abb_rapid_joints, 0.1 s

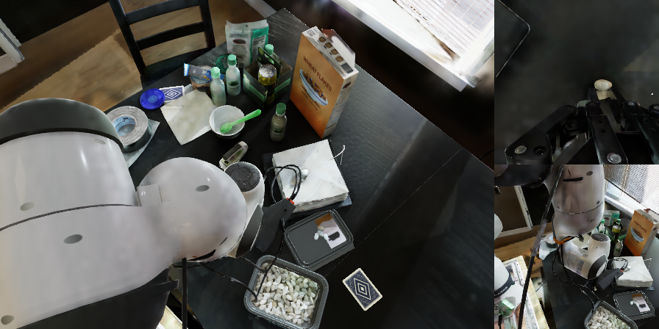R joints -44 32 16 -142 -54 169 -70, 406 -132 13, 0 -1 -100, -100 -9 0, 19. Camera 233 -298 901, 33 29 -90, 66 -75 -1
MoveAbsJ [-43.8,32.2,16.2,-141.7,-54.3,168.9,-70.1], vmax, fine, tool0;
g_MoveTo 18.6;

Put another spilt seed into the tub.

MoveAbsJ [-46.4,29.6,18.8,-143.5,-51.8,167.7,-71.8], vmax, fine, tool0;
g_MoveTo 0.0;
